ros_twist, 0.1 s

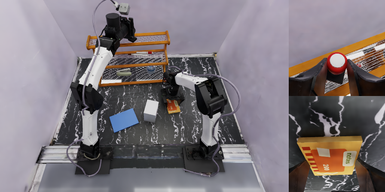R 306 -159 15, -2 0 -100, 17 -99 0, 80. L 600 92 367, 92 -36 -16, -35 -93 6, 35. Camera -128 12 853, 51 1 -86, 0 -100 -2

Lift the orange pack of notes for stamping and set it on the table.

right_twist: {linear: {x: 0.000, y: 0.000, z: 0.000}, angular: {x: 0.00, y: 0.00, z: 0.00}}
right_gripper: {position: 0.092}
left_twist: {linear: {x: -0.001, y: -0.007, z: -0.005}, angular: {x: -0.08, y: 0.02, z: 0.00}}
left_gripper: {position: 0.068}
